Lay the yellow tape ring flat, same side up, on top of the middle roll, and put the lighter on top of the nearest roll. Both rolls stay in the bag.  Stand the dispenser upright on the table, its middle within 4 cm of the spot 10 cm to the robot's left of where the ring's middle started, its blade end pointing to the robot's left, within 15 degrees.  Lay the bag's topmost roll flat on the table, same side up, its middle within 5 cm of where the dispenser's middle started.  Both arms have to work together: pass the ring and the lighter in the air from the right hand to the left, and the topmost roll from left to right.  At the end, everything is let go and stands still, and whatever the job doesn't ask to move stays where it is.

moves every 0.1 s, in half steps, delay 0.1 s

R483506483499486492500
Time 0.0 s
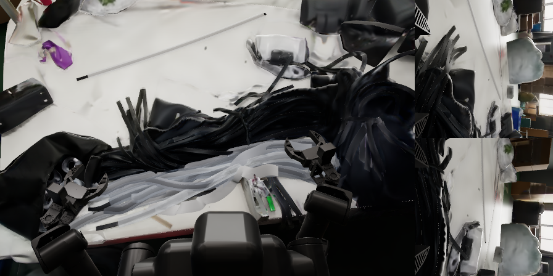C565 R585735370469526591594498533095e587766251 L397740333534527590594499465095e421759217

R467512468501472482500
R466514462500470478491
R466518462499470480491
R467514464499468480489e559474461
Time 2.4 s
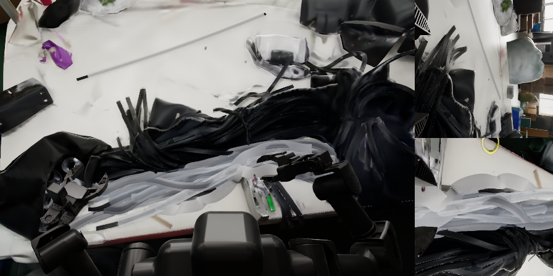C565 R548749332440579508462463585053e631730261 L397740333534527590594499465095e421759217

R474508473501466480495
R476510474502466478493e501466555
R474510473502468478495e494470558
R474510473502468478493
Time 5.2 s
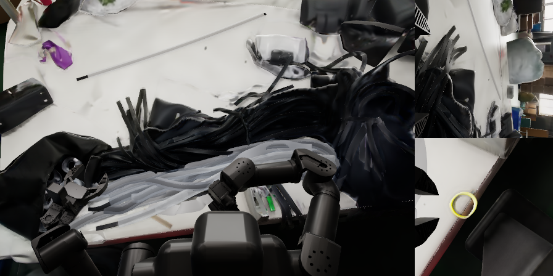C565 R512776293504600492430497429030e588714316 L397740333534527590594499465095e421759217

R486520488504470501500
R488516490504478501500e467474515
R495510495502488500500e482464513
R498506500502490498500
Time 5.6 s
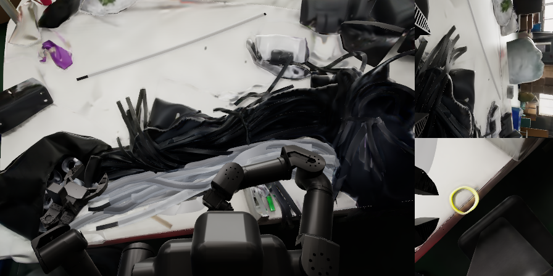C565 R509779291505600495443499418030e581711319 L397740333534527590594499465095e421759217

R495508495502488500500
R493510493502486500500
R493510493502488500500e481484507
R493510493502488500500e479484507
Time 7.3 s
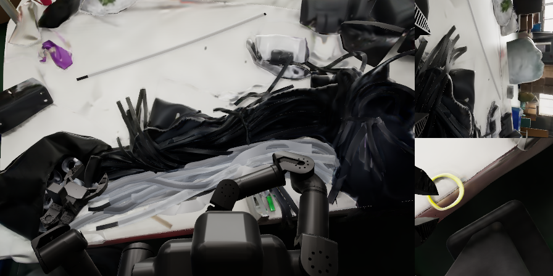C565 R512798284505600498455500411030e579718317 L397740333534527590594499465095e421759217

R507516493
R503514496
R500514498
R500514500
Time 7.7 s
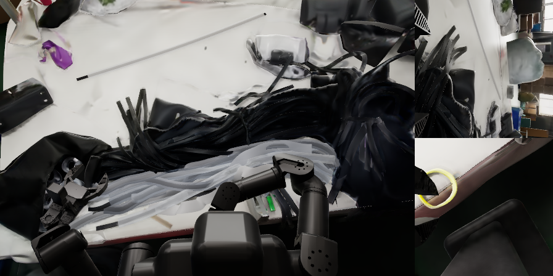C565 R513801283505600498454500411030e580720316 L397740333534527590594499465095e421759217

R500512498e501518492
R502512498e503518492
R500512500
R500506502500500500470
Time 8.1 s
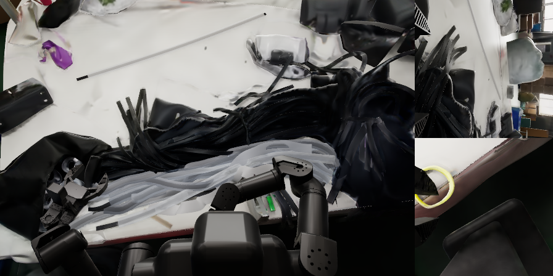C565 R513804283505600498455500411030e580723315 L397740333534527590594499465095e421759217

R500502500500500500470
R502502498500500500479
R503500496500500500490
R502500498500500500490
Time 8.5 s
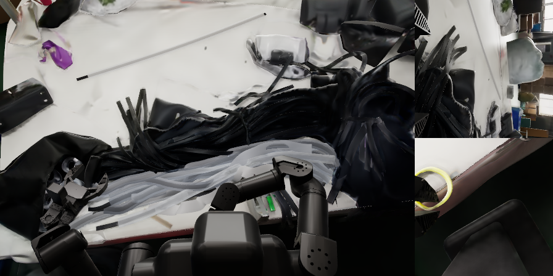C565 R513803284504600498455500411012e580723315 L397740333534527590594499465095e421759217

R502500498498500500490
hold
hold
hold
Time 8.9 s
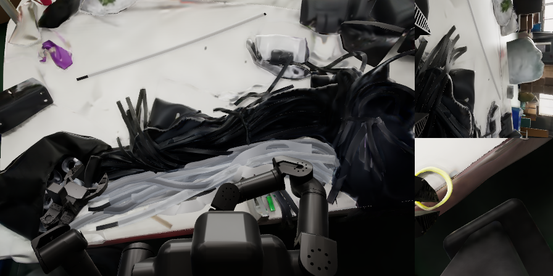C565 R513803283504600497455500411012e580722316 L397740333534527590594499465095e421759217

hold
R493472505500508500490
R484444510498516498490
R482452511500512500490
R489474516500520502490
R497482520498532500490
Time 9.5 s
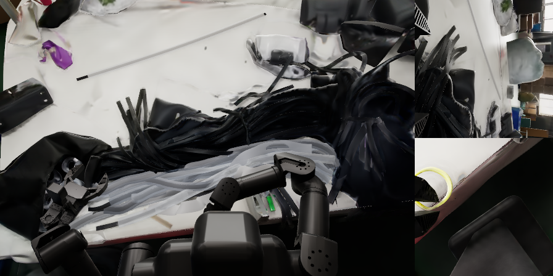C565 R511795285505600495444499417012e581719316 L397740333534527590594499465095e421759217

R498484524496536499490
R497486520496536499490
R499488520496536499490
R499488518496536499490e525488496
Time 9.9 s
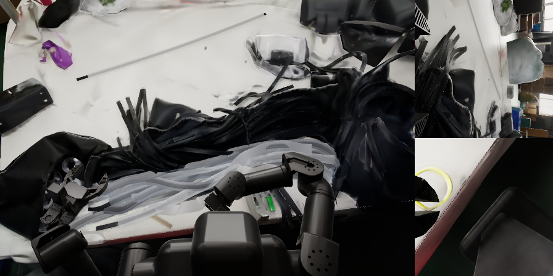C565 R511793290504599491424497435012e587718315 L397740333534527590594499465095e421759217

R499488518496536499490e525486498 Le493494491
R499486520496536499490 Le494492489
R499486518496536499490
R499488518496536499490
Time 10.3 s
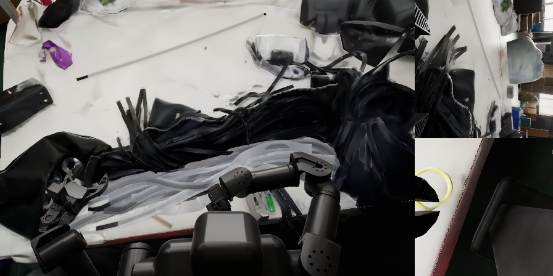C565 R510790294502599487409496459012e592717314 L397740333534527590594499465095e420758216

R499488516494536499490
R499488518494536499490
R497488518496536499490
R499488518496536499490e517490495
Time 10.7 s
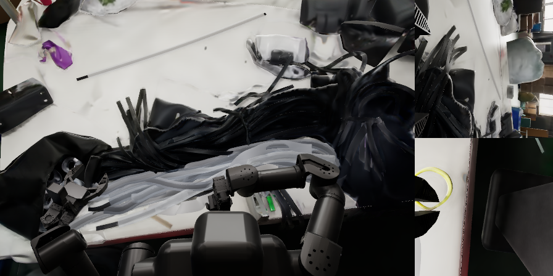C565 R510788298499599483401496485012e596718312 L397740333534527590594499465095e420758216

R499486516496536499490e517488497
R499486520496536499490
R497486518494536501490
R497488520494536501490
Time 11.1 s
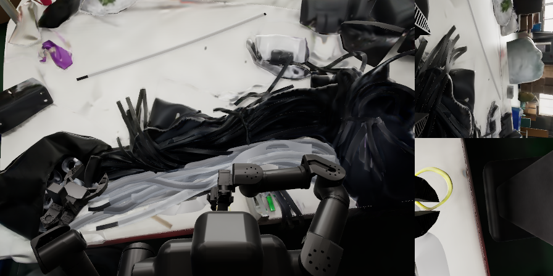C565 R510786303494598480401497513012e600717311 L397740333534527590594499465095e420758216

R497486520493536503490
R497486520493536503490 Le493494491
R496486522493536503490 Le493492491
R496486522493534505490
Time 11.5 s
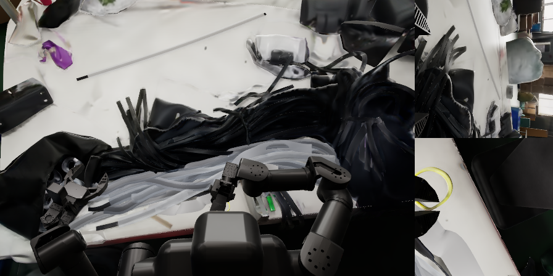C565 R510783307487597478408497539012e603718309 L397740333534527590594499465095e420757215

R496486524493534507490
R496486526492534509490
R496486526490534509490
R496486526490534509490
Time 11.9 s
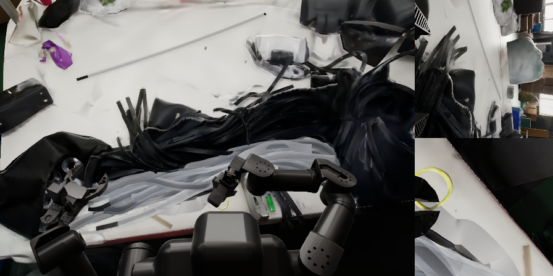C565 R509781313477594476421496561012e607719306 L397740333534527590594499465095e419757215

R495488528490534511490
R496488526490534512490
R495488528489534514490
R495486528491534515490
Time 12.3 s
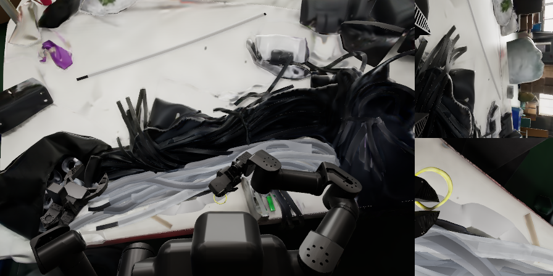C565 R508778318462590477439495579012e610722302 L397740333534527590594499465095e419757215

R495488528491534515490
R496488526489532514490
R496490524492528511490 L530506505499506506500
R498492524495524507490 L559512510498512510500
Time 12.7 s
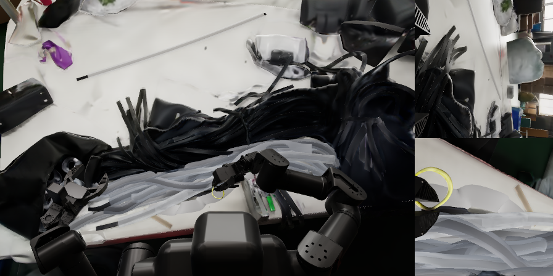C565 R507776324449584482460495592012e613725298 L399741333534528590593501464095e419757214

R497492518495522507490 L575516512496514512500
R498494512497514506490 L547512508497508508500
R498494512497514504490 L549510508499510508500
R497492516495520505490 L561514510498512512500
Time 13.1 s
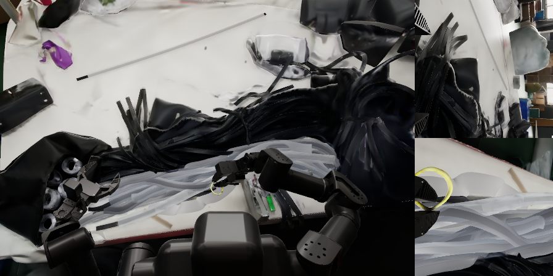C565 R507775328444582488475497597012e613728296 L412744336539533586590507456095e419756213

R493490517495522505490 L577516513498516514500e483488491
R494494511497514504490 L552510507499510508500e487490494
R494492509497512504490 L550512506497510508494
R497492516496520501490 L563514510496512512494
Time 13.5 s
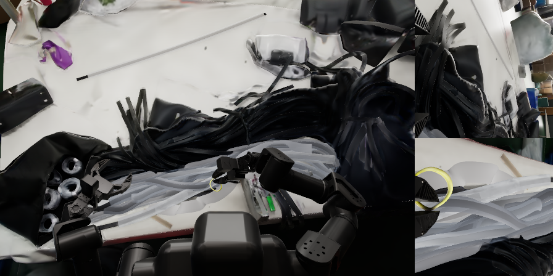C565 R507774332441580493488500599012e611731295 L423746338543537582585513449093e416754212

R495490519496522501490e478530496 L577516511496516513494
R494492511498514502490e485524495 L552510507499512508500
R494494509498514502490 L550510506499510508500
R495494515496520499490 L561514510498512512500
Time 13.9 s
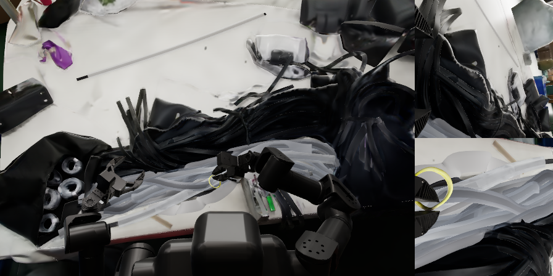C565 R506773335440580499500501600012e608735295 L433748340546541579581518444088e413752214

R493492517496522499490 L575514510496516512500
R494492511498514502490 L549508508497510508500
R494492511498514500490 L549506508499510508500
R497494516496520497490 L561512510498512512500
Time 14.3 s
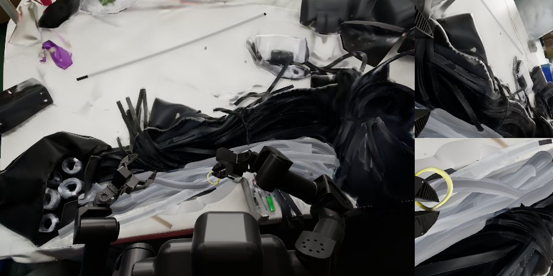C565 R506773338442581505513504599012e604738296 L444751342549546574574522437088e408751219

R493492517496522497490 L575514510498516514500
R496494512498514498490 L550506506499510508500
R500488522501514496490 L549506508499510508494
R499492520499520496490 L561510512498512512494
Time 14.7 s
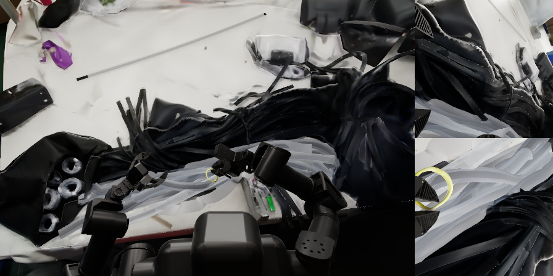C565 R505772340444582510525505597012e600736300 L456754343551551569567526431088e403749227

R503492529497524493490 L575510510500516512495
R502494523497516495490e498466526 L550504506501512508500
R501496520499514496490 L549508508499510508500
R503498521497520491490 L561512512498512512500
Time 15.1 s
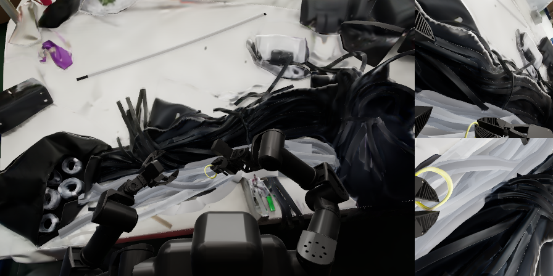C565 R505771345449585517538505592012e599730305 L467756345552556564560530425083e400748239

R495494519495522493490e480480523 L573512512498516512500
R499496518499514496490 L547504510499510508500
R501498516499514496490 L547506508499508508500
R499498516497520493490e505460519 L559512510500510510500
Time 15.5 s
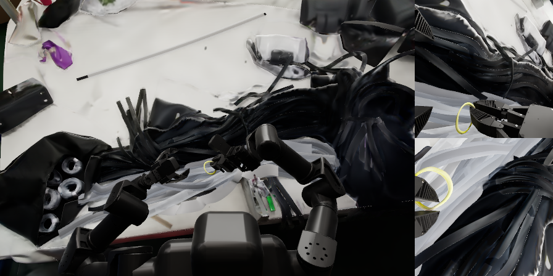C565 R505770348455587521550505586012e596726308 L478759347553561559551533421083e400747252

R499498520497520491490e504450523 L570512508498512510500
R506500515499512492490 L548508504499508508500
R502500512499510496490 L538506500501506504495
R498498512498512498490 L535512496500502502495
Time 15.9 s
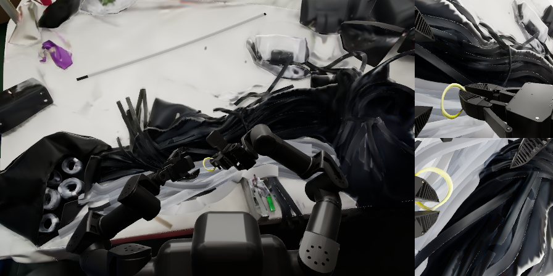C565 R505770351461589524560505580011e596720311 L489761348553564556545535418082e403747263

R496498510498510498490e500474510 L536514494
R497498506499508496490e500474510 L529510495500502500500e508500515
R503498507501506496490 L521508495e502496512
R499498506500504498490 L514504498
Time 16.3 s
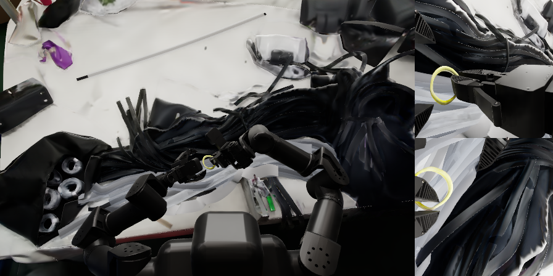C565 R505769353465590526566504575011e596717312 L494764347553564555544534417078e406748266

R497498504498504500490 L515504496
R495498503500504500490 L512504498500502502500
L510502500
R496498499500502498490 L510502500
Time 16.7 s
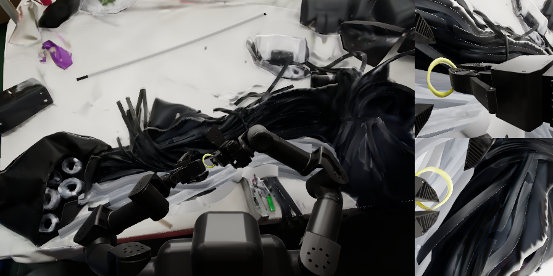C565 R505769354467590527568503573011e596716313 L497765346553565554543535417078e407748268

R496498499e497488506 L511502498
R498498502498502500490 L508502499
L504500501
hold
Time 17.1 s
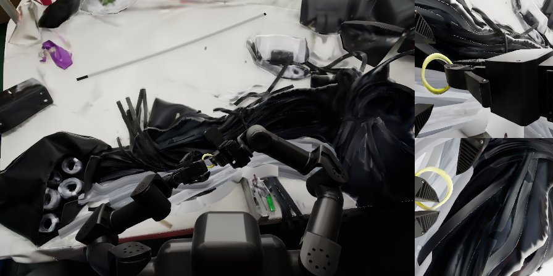C565 R505769354467591527569504572011e595716313 L498765346553565554543535417078e408748268

hold
hold
L512508510
L522514516
L524516514
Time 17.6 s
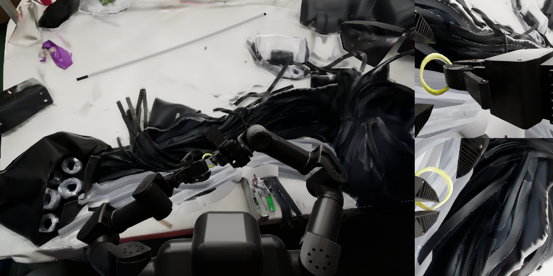C565 R505769354467591527569504572011e595715313 L500767347553565554543535417078e409749269

L518512513
L514510511
L509504506
L507504505
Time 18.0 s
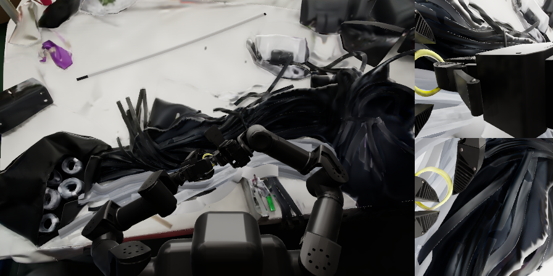C565 R505769354467591527569504572011e595715313 L503769349553565554543535417078e411750271

L507504507
L507506507
L507504505
L506504503
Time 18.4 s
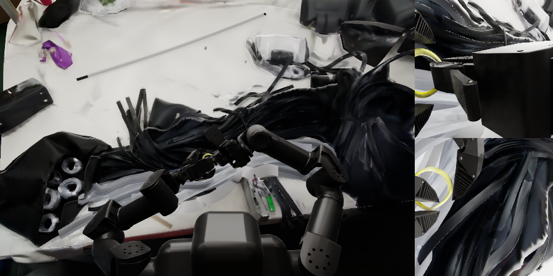C565 R505769354467591527569504572011e595715313 L504771351553565554543535417078e412750272

L505502505
L505502505
L504500503502500500476
L502500500502500500475e493494503
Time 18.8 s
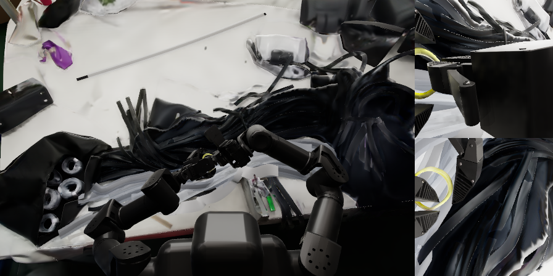C565 R505769354467591527569504572011e595715313 L504771351553565555543535417074e413750272

L502500500500502500481
L500498500500502500491
L500498500500500500490
L502498500500500500490
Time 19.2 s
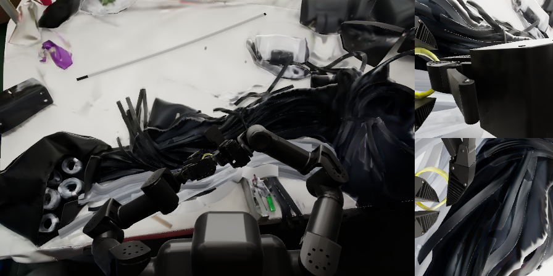C565 R505769354467591527569504572011e595715313 L505771351553565555543535417064e412749273

hold
hold
hold
hold
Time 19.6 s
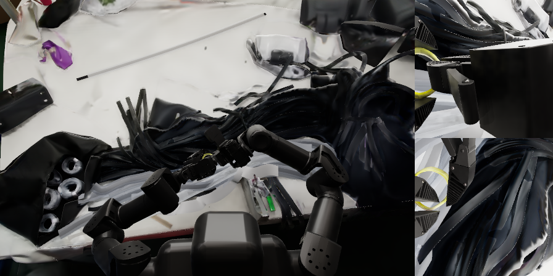C565 R505769354467591527569504572011e595715314 L505771351553565555543535417064e412749273

R498500500500500500514
R498500500500500500512
R498500500500500500509
hold
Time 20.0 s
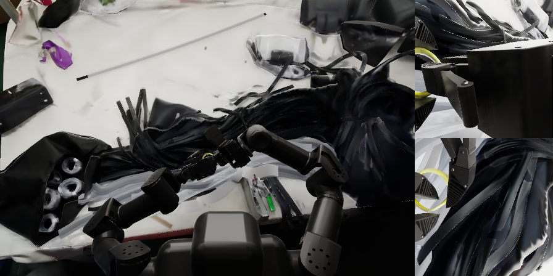C565 R504769354467591527569504572021e595715314 L505771352553565555543535417064e412749273

hold
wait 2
R513474492502496500500
R525448482502490502500
R527444486504490503500
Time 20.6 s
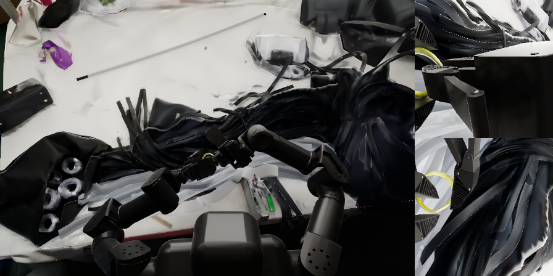C565 R507764352466591525567504575022e597714313 L505771352553565555543535417064e411749272

R520470491503486505507 L470492495500498498490
R516492490503478505507 L443480490
R518500491503478505505 L426476492500496500490
R509498493501486504500e519486493 L456484495
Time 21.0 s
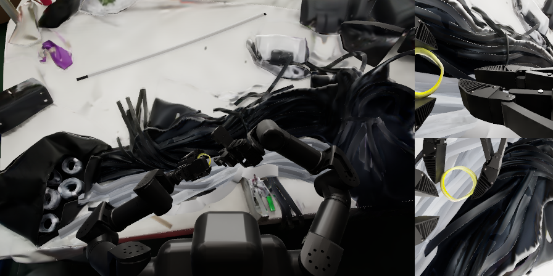C565 R510761350460589522555504583028e602712311 L496768350553564555544535417064e407748267

R511500494501484504500e524482492 L454490494501488494490
R517500495504478503500 L439492492502480490490
R515500492501478504500 L428494492501478492490
R516500490503474507508 L430494492502476490490
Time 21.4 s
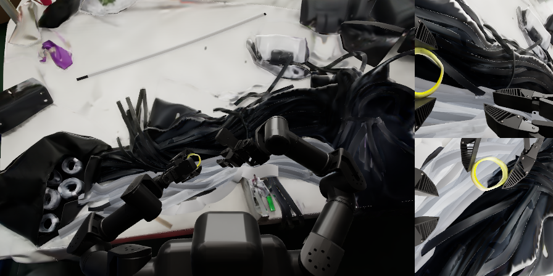C565 R513761349454587517543505590028e607711309 L485766349550561562555533423064e403748257

R518502487505470507508e549480472 L428494494502472488490
R514502488503478505506e544462479 L446500493500478490490
R520506489504476503506 L446500493502478490490
R520504487503470505505 L434496493502472486490e510510427
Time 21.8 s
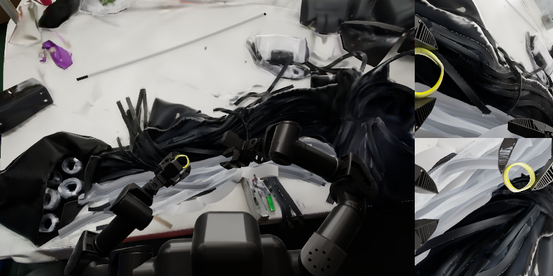C565 R515761347447584509524505597036e614708305 L473764348543556571569530434064e403751243

R518504489502478502500 L448500493500478490490e507504446
R514506488502478502506 L446500495501478492490
R518504487503470505505 L434496493502472488490
R518506489502480502500 L448500493501480492490
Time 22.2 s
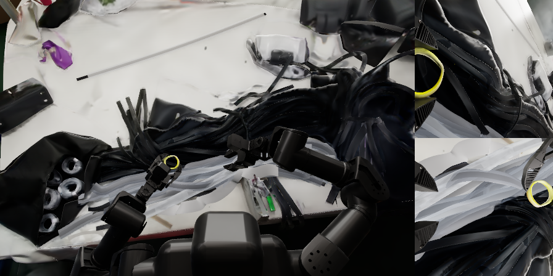C565 R519762345443582500504503600042e619705300 L461763347534552578582524449064e407754232

R516506488502478500506 L448498493501478492490
R519504485504468503505 L434496493502472488490
R520506491504480501500 L448500493502478490490
R518508491502482500506 L446500493501478492490
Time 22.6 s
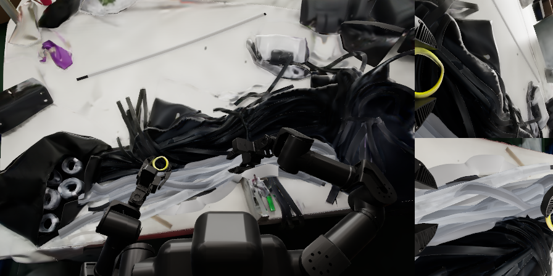C565 R522763342443582492488501599047e623704297 L451763346525549584591519463064e414756222

R516502487504470501505 L434498493502472490490
R517504493504480501500 L446500493501478492490
R517504493504480501506 L447502491499478492490e524504478
R520506487504472499505 L433500491502474490490e530506479
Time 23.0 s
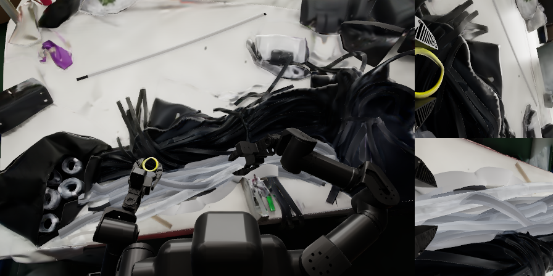C565 R524763339445582484469498595053e624703295 L440762345513547587597512478064e422759216

R518506491502480498500 L440502492501478494490
R516504490502480498506 L441506490499476494490
R520504489504472499506 L431504490499472492490
R515504492504478499500 L442500492501478494490
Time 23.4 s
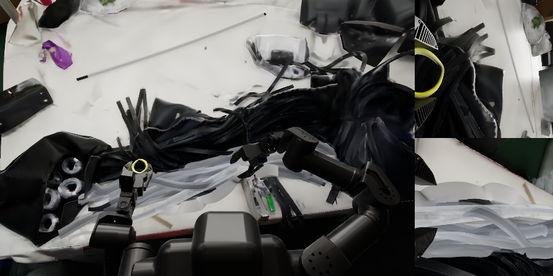C565 R528764336449583476451496587060e624704295 L427763343500546589600507497064e428760214

R516504490504478499506 L442502492501476494490e511502496
R517504485507472497505e498514502 L431504489499472494490e512504500
R514504490505478497500e496514501 L437506490499478496490
R510502489504478499506 L439506490501476496490
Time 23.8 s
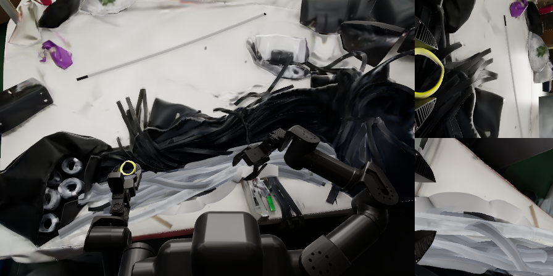C565 R531765334455585471437494578065e624705295 L415763341487546588599503513064e432762214

R516504488507474497505 L431508489499472494490
R514504490505478497500 L443506490499476496490e501504508
R514504488505478497507 L440504492501476496490e493500507
R516504487505474497506 L428512484496472497490
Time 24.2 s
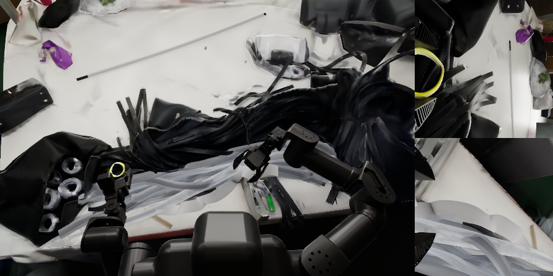C565 R534765331463587467424492565071e623706296 L403765339473547584595500531064e436764217

R514504490505478497500 L439510488497476495490
R514504490507478497506 L443506490499476496490e499506516
R516502487507472497505 L431510487498472498490e493504515
R512502490505478497500 L441510488498478500490
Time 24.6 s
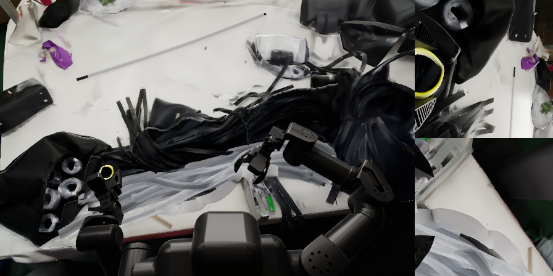C565 R537766328471589464413492549078e622706297 L390767336458550576587499549064e437766221

R512504490505478497506 L443510489498476498490
R516504487507472495505 L434514485496472497490
R514504490505478497500 L443510489498476498490e483500515
R514504488505478497506 L443510489498476498490e476496512
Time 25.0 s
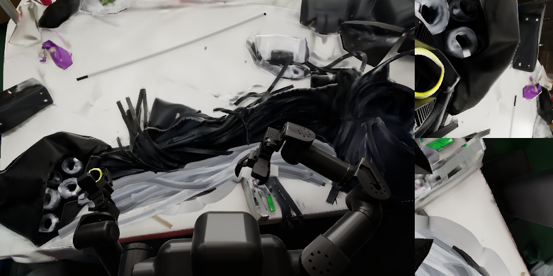C565 R540767325481591463405492531084e620706299 L377769333445552566576498565064e437767227

R519506485507474497505 L432518483494474497490
R514504488505478497500 L443512489496478497490
R516506488505476497506e494482509 L443510490498476498490
R519508485507472497505e494480509 L434514485496472497490e476496520
